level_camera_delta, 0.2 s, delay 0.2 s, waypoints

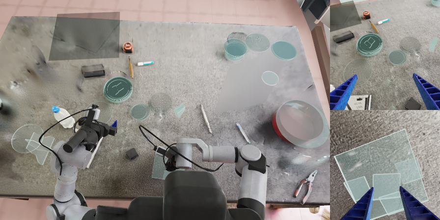R 56 1210 273, -22 97 10, 44 0 90, 48. L -257 955 415, 22 57 79, 96 3 -28, 103. Camera 1263, 2 90 43, 100 -2 0

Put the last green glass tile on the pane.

R438513504500464500489
